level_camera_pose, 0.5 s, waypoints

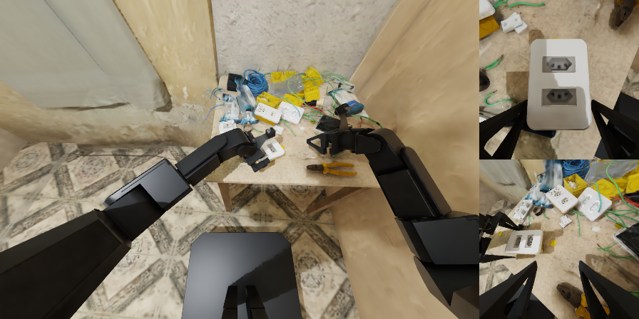R 276 422 333, -48 67 57, 85 19 49, 66. L 81 514 320, 48 85 24, 44 0 -90, 99. Base. Camera 552, 1 86 50, 100 -1 0
R569606333452567557585519549066 L520628330548585524544500410099 B500500500

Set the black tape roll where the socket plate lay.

R569605334453568557586519548067 L502614321552580529548501412100 B500500499
